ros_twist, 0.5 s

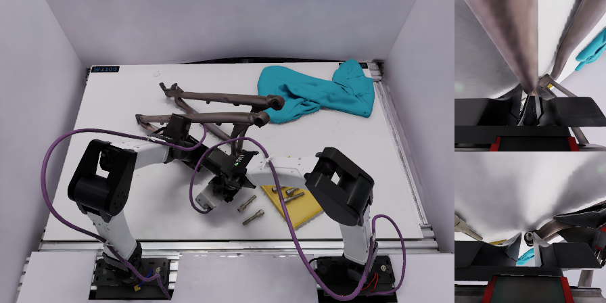R 284 21 30, 33 18 -93, 61 71 36, 28. L 335 89 28, 34 -44 -83, 66 -52 54, 28. Camera -176 24 953, 51 1 -86, 0 -100 -2

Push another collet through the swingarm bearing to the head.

right_twist: {linear: {x: 0.000, y: -0.001, z: 0.000}, angular: {x: 0.00, y: 0.00, z: 0.00}}
right_gripper: {position: 0.029}
left_twist: {linear: {x: 0.000, y: 0.000, z: 0.000}, angular: {x: 0.00, y: 0.00, z: 0.00}}
left_gripper: {position: 0.000}
